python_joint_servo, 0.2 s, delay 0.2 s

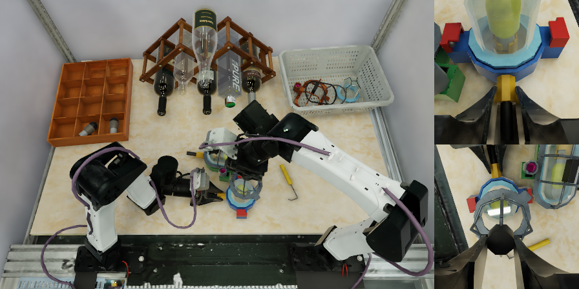R joints 47 80 77 -63 -14 -32, 190 -79 191, 8 47 -88, 99 -16 1, 28. L joints -39 112 21 69 51 18, 187 -7 18, -3 -97 -22, -100 4 -1, 20. Camera -153 -37 957, 48 4 -87, 0 -100 -4
right.servo_j([0.822, 1.390, 1.342, -1.101, -0.242, -0.559])
right.gripper.move(0.028)
left.servo_j([-0.681, 1.951, 0.372, 1.204, 0.888, 0.319])
left.gripper.move(0.020)

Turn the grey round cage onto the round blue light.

right.servo_j([0.823, 1.383, 1.338, -1.095, -0.271, -0.583])
right.gripper.move(0.000)
left.servo_j([-0.681, 1.956, 0.378, 1.180, 0.880, 0.318])
left.gripper.move(0.000)
